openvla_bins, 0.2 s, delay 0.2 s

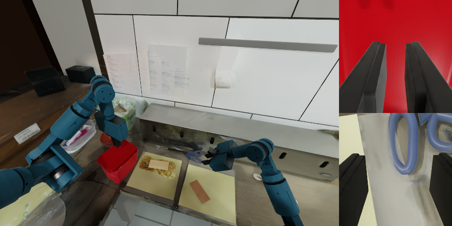R 189 238 753, -52 40 76, 51 -57 65, 36. L -242 141 676, -1 81 58, 86 31 -41, 10. Base. Camera 689, 1 -81 -58

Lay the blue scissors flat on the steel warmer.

123 131 134 128 125 127 128 132 121 126 128 128 128 85 128 128 128
